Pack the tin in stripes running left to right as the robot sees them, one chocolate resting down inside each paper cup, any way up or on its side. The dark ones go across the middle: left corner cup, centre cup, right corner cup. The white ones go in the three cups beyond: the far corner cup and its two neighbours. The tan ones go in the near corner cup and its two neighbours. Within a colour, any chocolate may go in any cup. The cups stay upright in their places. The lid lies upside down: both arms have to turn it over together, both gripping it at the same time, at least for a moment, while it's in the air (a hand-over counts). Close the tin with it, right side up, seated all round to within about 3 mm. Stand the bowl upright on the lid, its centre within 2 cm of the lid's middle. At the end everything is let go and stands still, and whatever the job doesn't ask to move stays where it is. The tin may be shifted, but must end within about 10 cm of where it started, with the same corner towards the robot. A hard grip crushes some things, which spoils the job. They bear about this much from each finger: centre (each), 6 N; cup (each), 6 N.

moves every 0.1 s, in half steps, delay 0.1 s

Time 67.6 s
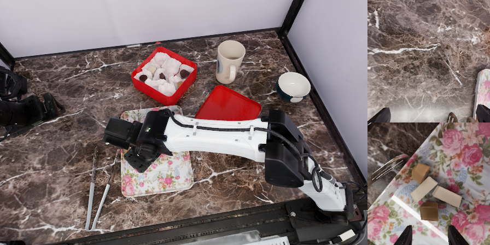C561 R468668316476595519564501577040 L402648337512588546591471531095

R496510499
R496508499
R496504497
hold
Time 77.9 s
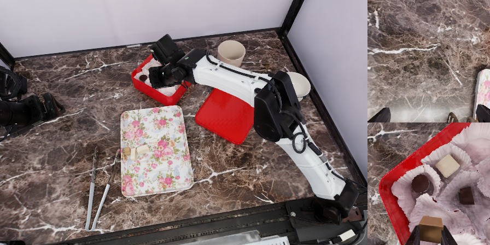C561 R472667387452578541586532540023 L402648337512588546591471531095

R500496500500500500507
hold
hold
hold
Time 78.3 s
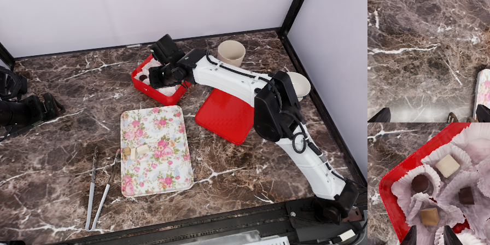C561 R472667387452578541586532540031 L402648337512588546591471531095

hold
R501468504503500505500
R505440507507500507500
R506414509510498510500
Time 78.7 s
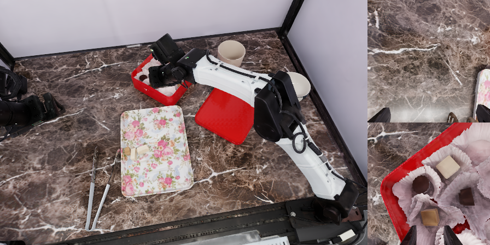C561 R472666387452577542586532540031 L402648337512588546591471531095

R507386507514496515500
R502374486518482513500
R499370461521466510500
R493396424522442500500
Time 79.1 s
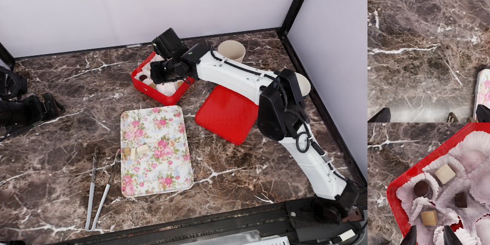C561 R474658387449575542584532544031 L402648337512588546591471531095

R488424398523422494500
R486456374525406486511
R482474354524394482511
R477486337524386480508
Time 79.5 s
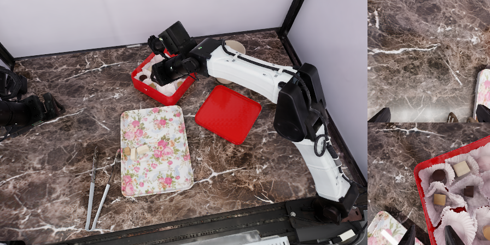C561 R475653376442576529566523572041 L402648337512588546591471531095

R480492328524382478500
R489504325523382476500
R498512329521384475500
R503518340518392477500
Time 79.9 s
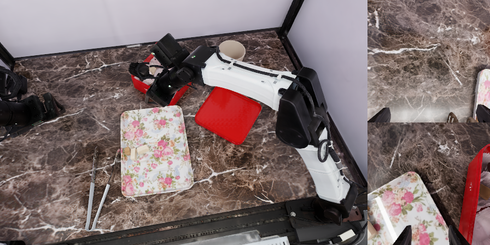C561 R471657355443582506523509597042 L402648337512588546591471531095

R504522352516398479500
R501528370513410482500
R497540382511418484500
R496560400507436485500
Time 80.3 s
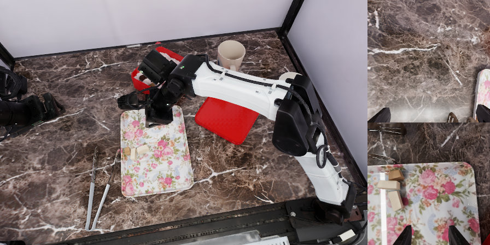C561 R470659338451587492481499598042 L402648337512588546591471531095

R498570412503448484500
R494562434500466490500
R492550452497478493500
R490544466497486495500
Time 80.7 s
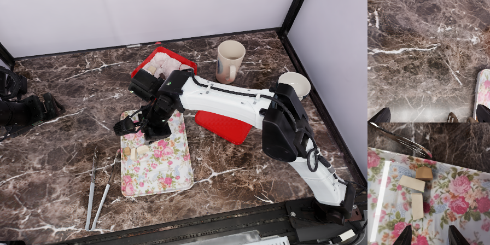C561 R469669329459590485463499593042 L402648337512588546591471531095

R485542471496490499500
R481540470498490500500
R479534470498492502500
R481522470498492502500
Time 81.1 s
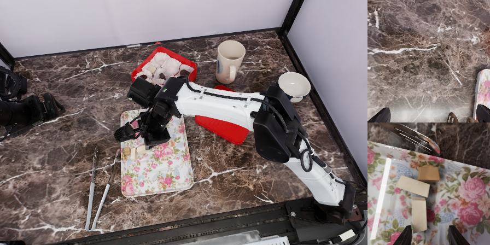C561 R468675328460590484462500593042 L402648337512588546591471531095

R486512475500492502500
R490504478498494502500
R491500480500494502500
R494500479498494502500
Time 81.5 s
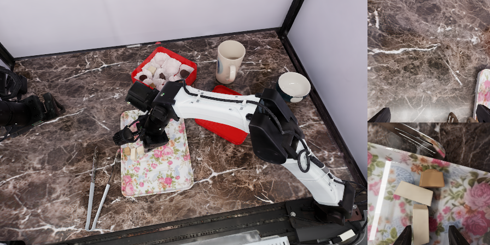C561 R467676328460590484461500592042 L402648337512588546591471531095

R494500479498494502500
R495502481498494502500
R497502483
R500502490
R503502494
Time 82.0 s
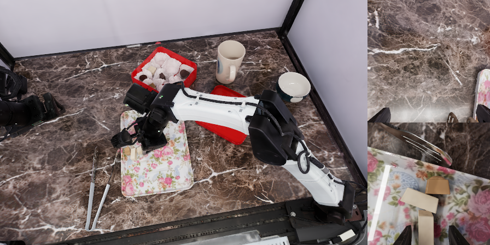C561 R465676326460590483459499591042 L402648337512588546591471531095

R505502497
R504504499
R504504499
R504504499
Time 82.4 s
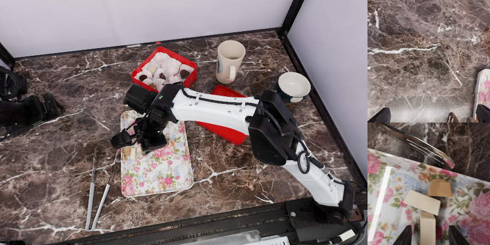C561 R465676325459590482459499591042 L402648337512588546591471531095

R504502501
hold
hold
hold
R502500502500502500460
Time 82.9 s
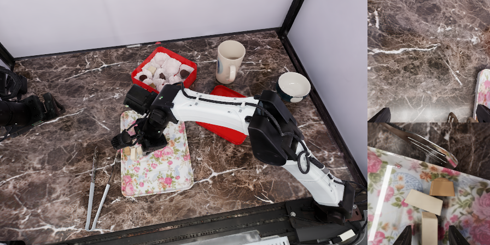C561 R466676325460590482459500591042 L402648337512588546591471531095

R502500502500502500460
R502500502500502500475
R502500502500502500487
R502500502500502500487
